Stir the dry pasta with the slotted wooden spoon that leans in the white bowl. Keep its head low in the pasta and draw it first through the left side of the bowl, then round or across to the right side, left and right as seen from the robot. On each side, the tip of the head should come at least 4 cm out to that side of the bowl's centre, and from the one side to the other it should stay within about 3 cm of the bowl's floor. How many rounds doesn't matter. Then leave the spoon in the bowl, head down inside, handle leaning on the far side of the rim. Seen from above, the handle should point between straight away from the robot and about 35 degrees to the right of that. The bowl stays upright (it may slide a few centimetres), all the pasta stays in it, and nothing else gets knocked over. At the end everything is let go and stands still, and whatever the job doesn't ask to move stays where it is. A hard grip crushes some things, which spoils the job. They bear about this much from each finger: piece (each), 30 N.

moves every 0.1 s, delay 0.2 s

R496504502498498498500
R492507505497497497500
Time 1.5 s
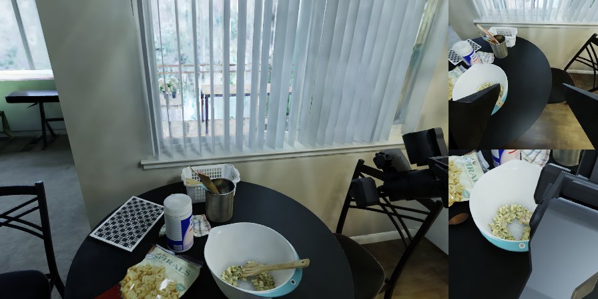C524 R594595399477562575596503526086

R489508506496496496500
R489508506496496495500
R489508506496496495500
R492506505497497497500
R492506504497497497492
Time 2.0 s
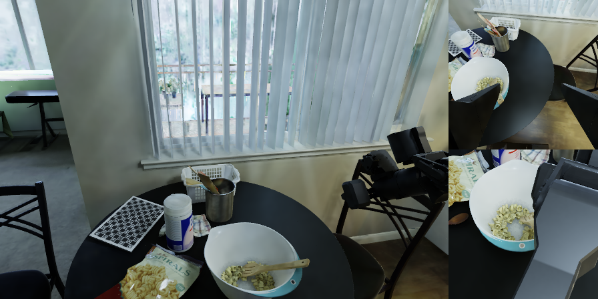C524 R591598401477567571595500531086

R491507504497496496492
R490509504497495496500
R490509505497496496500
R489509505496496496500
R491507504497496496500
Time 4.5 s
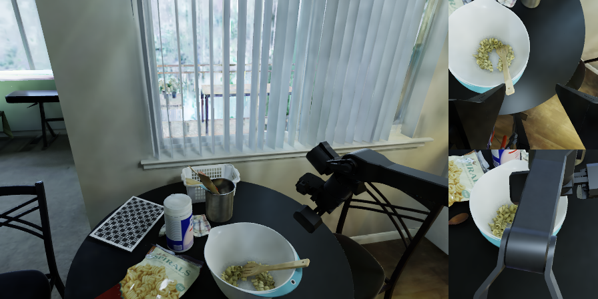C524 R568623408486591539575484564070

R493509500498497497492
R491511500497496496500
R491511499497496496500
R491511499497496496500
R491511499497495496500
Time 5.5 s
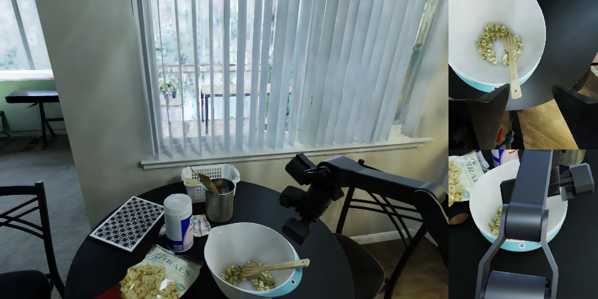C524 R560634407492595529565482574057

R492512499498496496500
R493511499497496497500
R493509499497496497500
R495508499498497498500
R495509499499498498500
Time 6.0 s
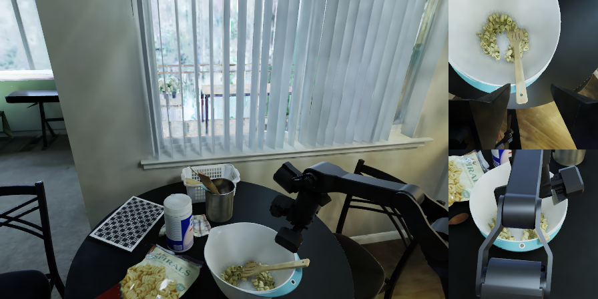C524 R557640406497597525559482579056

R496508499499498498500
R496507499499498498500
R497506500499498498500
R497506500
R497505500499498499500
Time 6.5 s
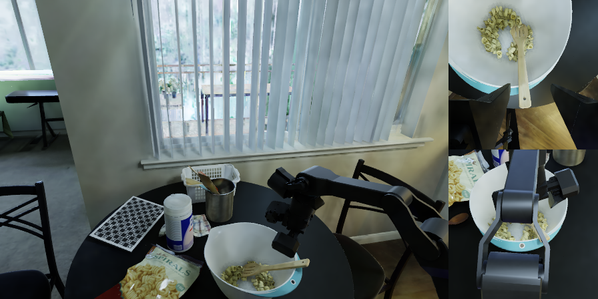C524 R555644406500598522555482582056

R497504499
R497504500499499499500
R498504500
R498504500500499499500
R499503500500499499500
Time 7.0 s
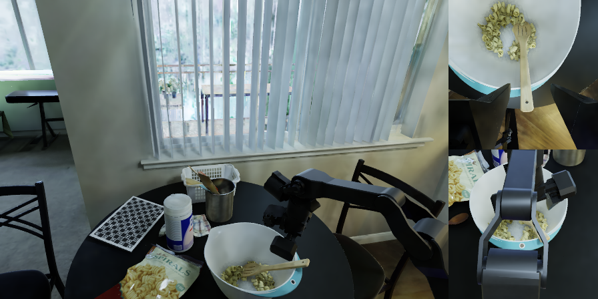C524 R554647405501598520553483583056

R498504499499498499500
R498503500
R498504500499499499500
R498504500500499498500
R497503500
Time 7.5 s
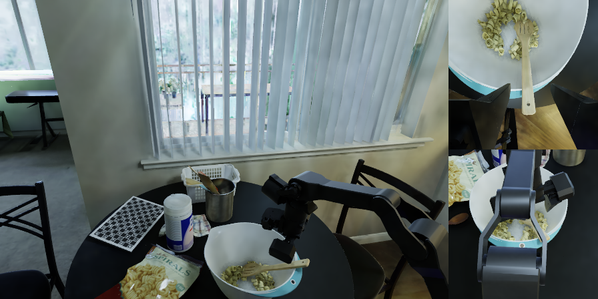C524 R553649405503598519551483584056

R498503500500499499500
hold
hold
hold
hold
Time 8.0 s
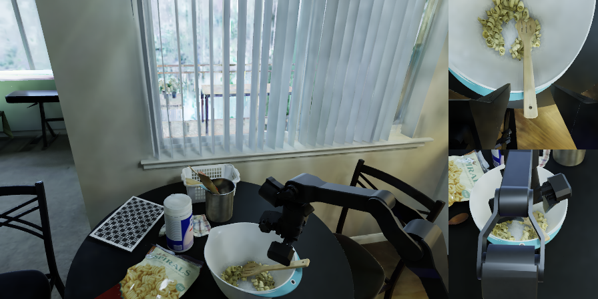C524 R552651405504598518550483585056

R500505502499500499500
R500512502
R500515502498500498500
R501515502
R500512503499500498500
R501513503499500498491
R500513502499500498491
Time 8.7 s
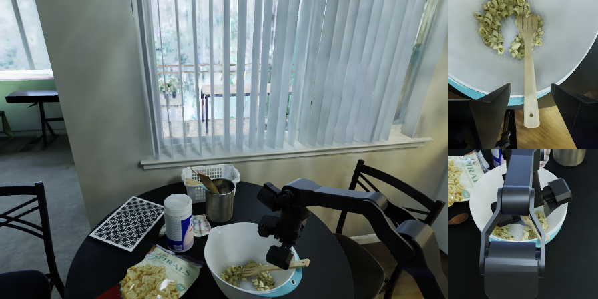C524 R553656406506599516549483585056

R501512501499500498495
R501511501499500498505
R501510501
R500509501499501499500
R500507501
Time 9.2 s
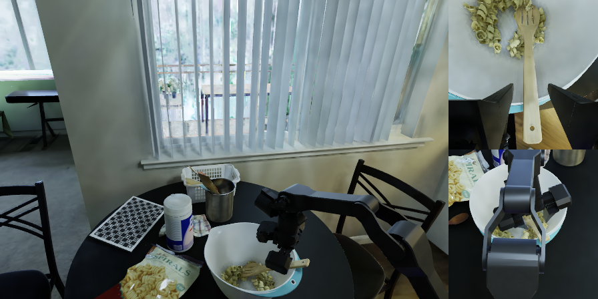C524 R553662406510599514549483586048

R501506501499500499493
R501506500499500499493
R501506501
R500505501
R501505501
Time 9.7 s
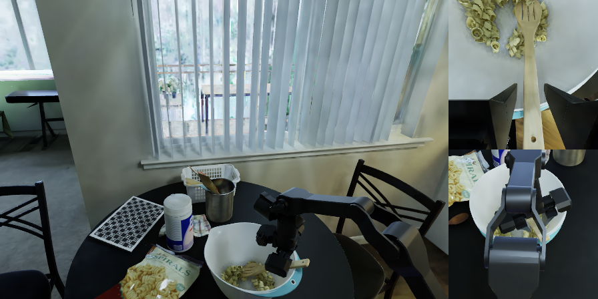C524 R554665407511599512549484585039

R501506500
R501506500499500499500
R500505501
R500504500
R500505500500500499500
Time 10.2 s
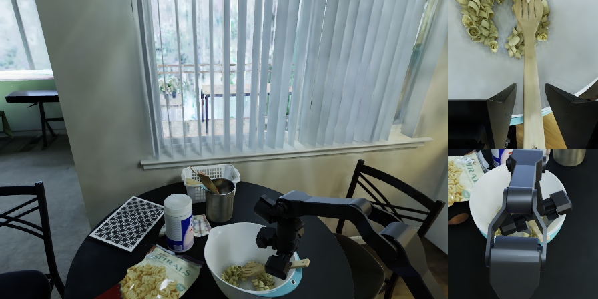C524 R554668407512599512549484585040

R500505500
R501505501
R501505500499500499500
R500504500
R500502500499500500460
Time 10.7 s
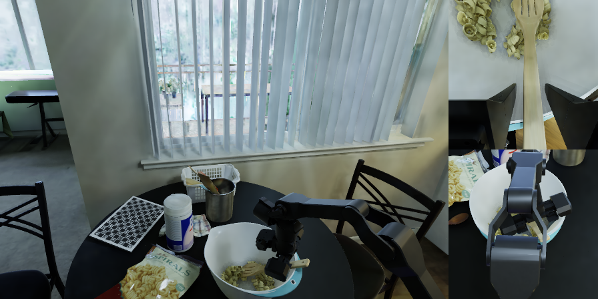C524 R554670407513598512549483585040

R500500500500500500460
R500501499500500500475
R499500500500500500482
R500501499500500500482
R500500500500500500482
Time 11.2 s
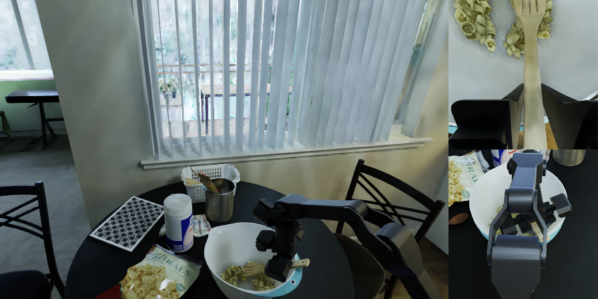C524 R555671407514598511549484586019

hold
hold
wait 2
R497500502501496498490
R494500504501491497490
R491498504501488496490
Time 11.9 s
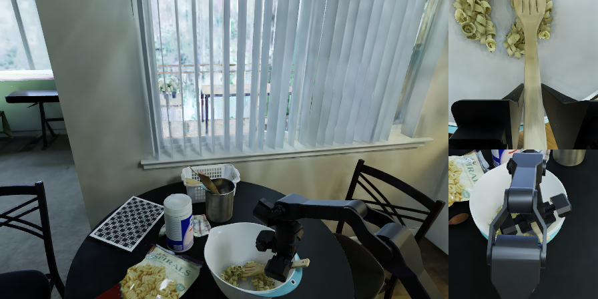C524 R555671407514598511549483586019

R492498503501488497490
R493499501500492498490
R493499500500493499490
R492499499499492499490
R493499498499492499490
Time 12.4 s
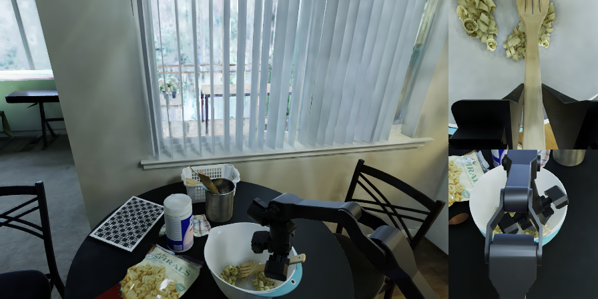C524 R552670410517597515534479592018

R495498497498494499490
R495499494497495499490
R494499494497494499490
R495501495497496500490
R496501495497498500490
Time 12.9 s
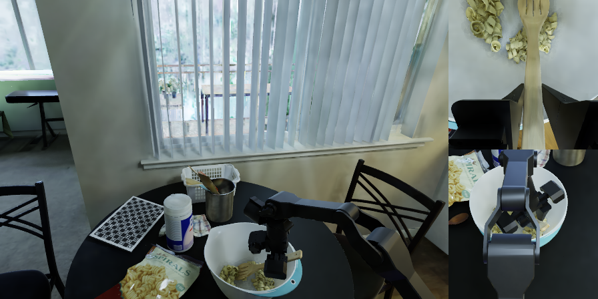C524 R550668410517597516525480595018

R497502493497499500490
R497501493497499501490
R497501493496499501490
R497501494496499501490
R496501494497500501490
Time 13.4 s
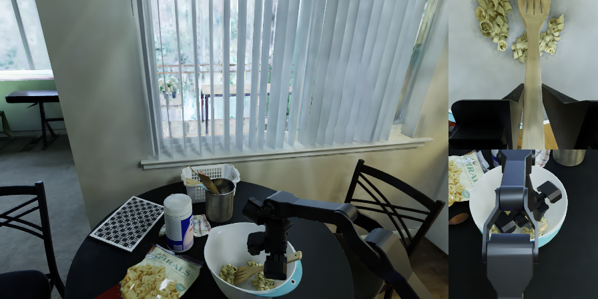C524 R549668409517598513522483596019

R496502492496501501490
R495502492496502502490
R496502492496502502490
R496502492496502501490
R497502494497501501490
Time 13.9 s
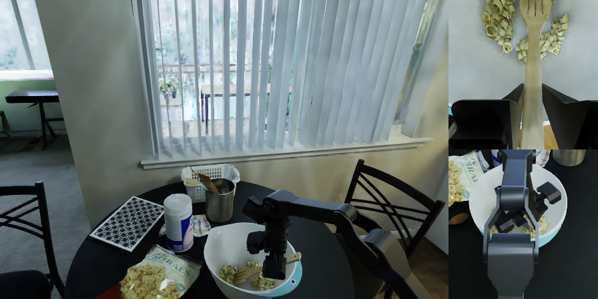C524 R548668407515598508526488596019

R497501496
R498502496
R497501496
R498502496
R498501497
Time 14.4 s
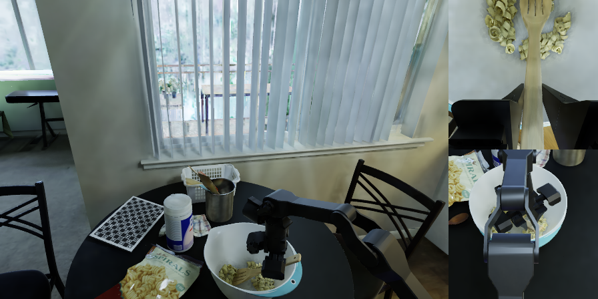C524 R548668406515599506528490595019

R498502497
R498501497
R499500498
R499501499
hold
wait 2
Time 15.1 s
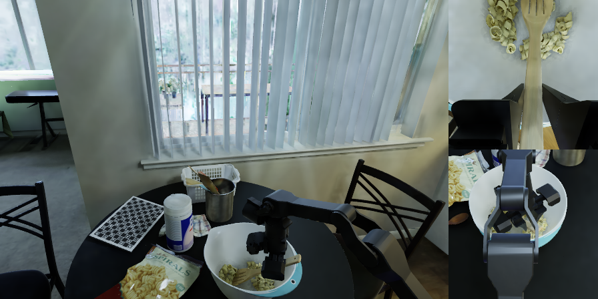C524 R548669405515599506528490596019

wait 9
R497502495498508502490
R494505491496516503490
R492504490495520504490
R492503492496520503490
R492502495497520503490
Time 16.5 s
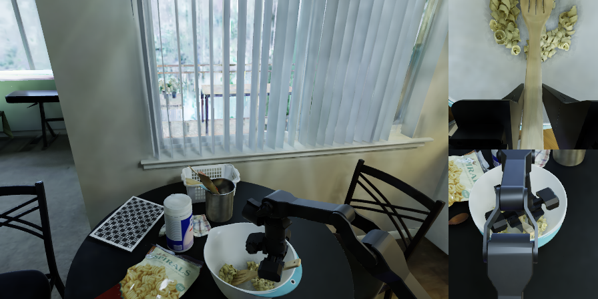C524 R547669402513599501538494592019

R492501495497521503490
R494499497498521503490
R494499498498521503490
R493498499498521503490
R493498500499521503490
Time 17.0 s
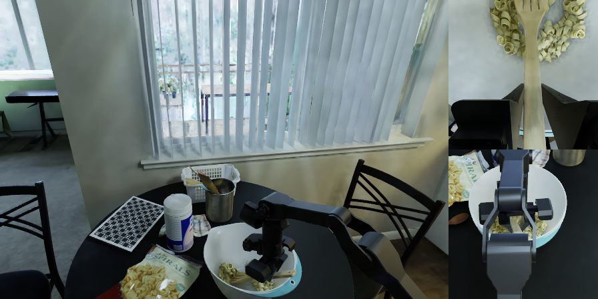C524 R542671396506599489569504573019

R493497500499521502490
R494498500499521502490
R494497501499522502490
R494497500499522503490
R493496501499521503490
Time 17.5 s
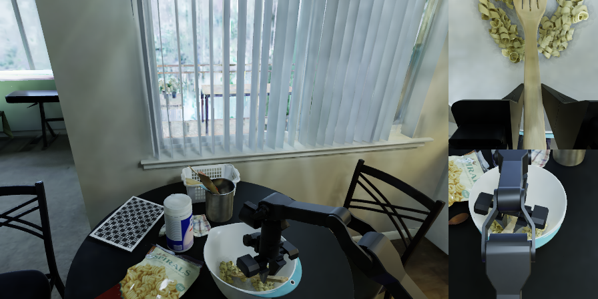C524 R537671393498599485589509544018

R494497501499521502490
R493496502499521502490
R494496502499522502490
R493496502499522502490
R493496502499522502490
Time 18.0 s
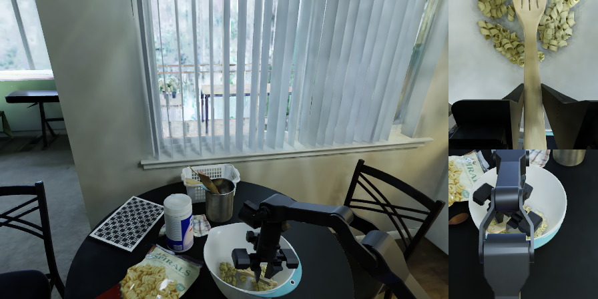C524 R533671391489598485598513514018

R494497503499522502490
R494497503499522501490
R498499504500514500490
R499499505500513500490
R499499505500515500490
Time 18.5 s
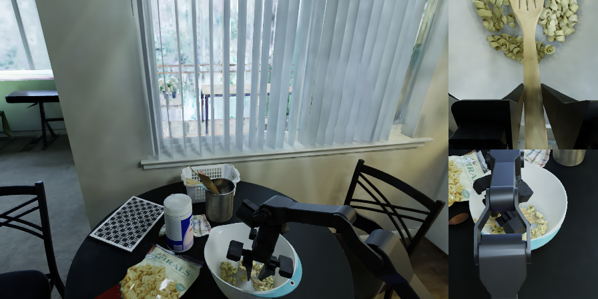C524 R526669390479597488596518479019

R499499505500515500490
R499499505500513500490
R499499505500513500490
R499500505500513500490
R501500505500512499490
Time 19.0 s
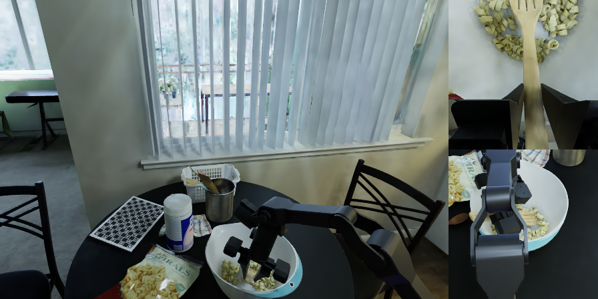C524 R522668390475596492589520458019

R501500505500511499490
R501500506500511500490
R499499505501510500490
R498498505501510501490
R498498504501509501490
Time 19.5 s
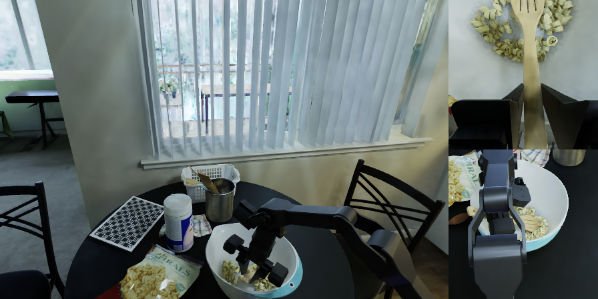C524 R520668390474596495580519443019

R499498505500509500490
R498497505501510500490
R498498505501510501490
R499498505501510501490
R499498505500508501490
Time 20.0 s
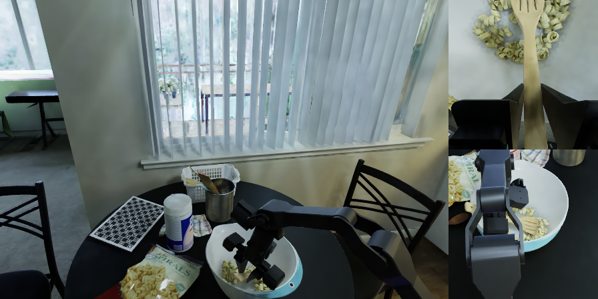C524 R518668391473596499571520432019

R501499505500505500490
R501498504
R502499503
R503499503
R503499503
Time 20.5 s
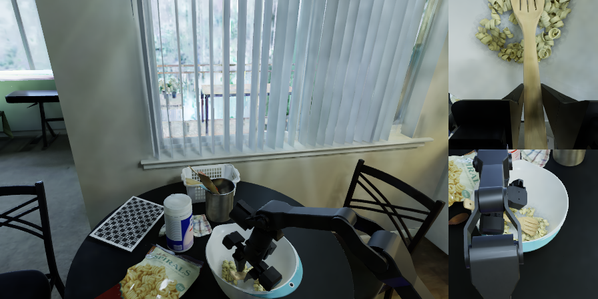C524 R516668392472596501565520427019

R503499503
R502499503
R502500502
R501500502
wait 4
R502499497500493499490
R503498493500485498490
R504498491500480497490
R503498490500479498490
R505498491500479498490
R506499492500479498490
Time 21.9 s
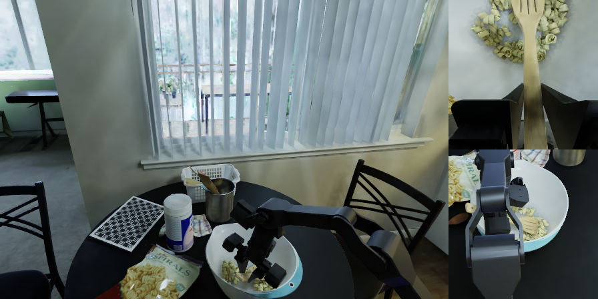C524 R519667390476597497578517440019

R507499492500479498490
R508499494500479498490
R509500494500478498490
R510500495500478498490
R511500497500479498490
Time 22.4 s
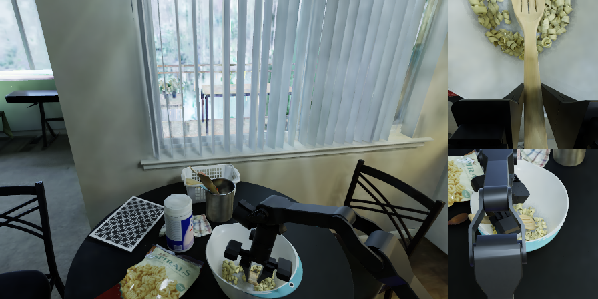C524 R525667387483598488595513470019

R512500498500479497490
R512500499500479497490
R513499500500479497490
R507499499500487499490
R507499500501488499490
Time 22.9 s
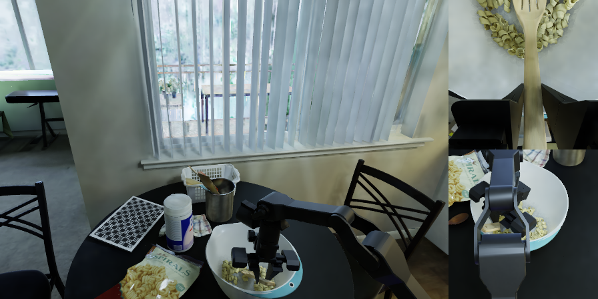C524 R533667387493598483600508506019

R509500501501484498490
R507499500500486499490
R508499502501487498490
R510500502501485498490
R507500501501487499490
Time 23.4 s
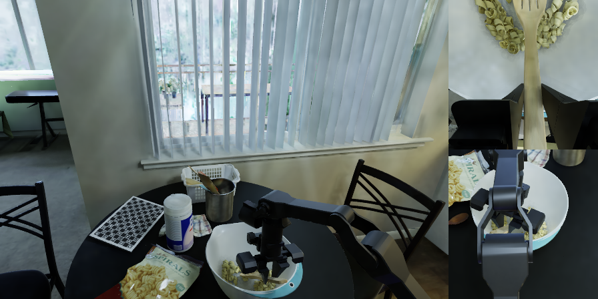C524 R538667389501598482596505529019

R507499503501486498490
R508498505501484498490
R506498505501487499490
R507499504501487499490
R508499506501484499490
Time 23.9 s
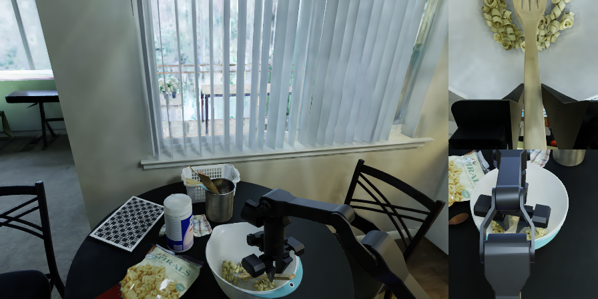C524 R544667391508598485586501551019

R506499505501486499490
R505497507501486499490
R507499508502484498490
R505499505501487498490
R505499506501487498490
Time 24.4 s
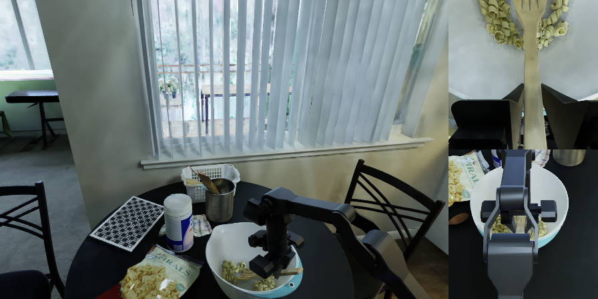C524 R548666395514598488572498569019

R506498509502484498490
R503499506501487499490
R503499508501487499490
R504497510502483498490
R502498507501486499490
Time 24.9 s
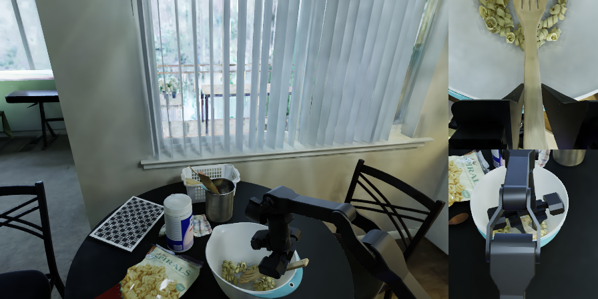C524 R552666400520598494554494584018

R503498508502487498490
R502497511502484498490
R501498508501487499490
R501497509502487499490
R501497511502484498490
